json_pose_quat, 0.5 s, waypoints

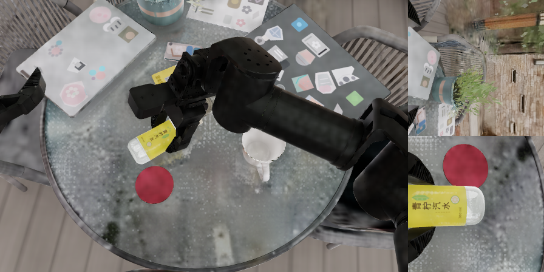R 407 88 48, -25 38 -89, 85 53 -1, 57. L 478 328 240, 94 -26 -24, -27 -96 -1, 94. Camera 149 -4 739, 36 0 -93, 1 -100 0
{"right": {"position": [0.407, 0.088, 0.048], "rotation": [0.206, -0.471, -0.851, -0.109], "gripper": 0.057}, "left": {"position": [0.478, 0.328, 0.240], "rotation": [0.080, 0.780, -0.111, 0.611], "gripper": 0.094}}

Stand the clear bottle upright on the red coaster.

{"right": {"position": [0.394, 0.068, 0.149], "rotation": [0.007, -0.320, -0.928, -0.189], "gripper": 0.040}}
